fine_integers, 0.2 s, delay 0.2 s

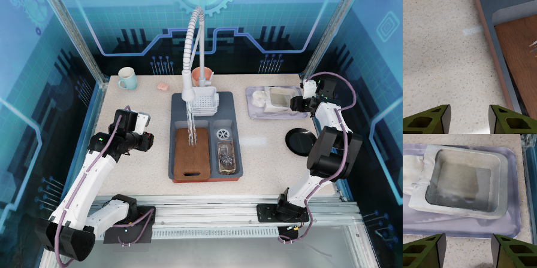R 448 -427 148, 67 2 -74, 4 -100 0, 40. L 248 231 206, 54 -15 -83, -26 -97 0, 34. Camera -166 13 940, 50 0 -86, -1 -100 -1
44826,-42689,14831,-29218,-605,-11206,4010,24795,23130,20595,29048,-3825,8954,3354

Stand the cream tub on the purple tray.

42738,-42045,17737,-29047,169,-11912,3952,24802,23126,20604,29042,-3829,8969,3412
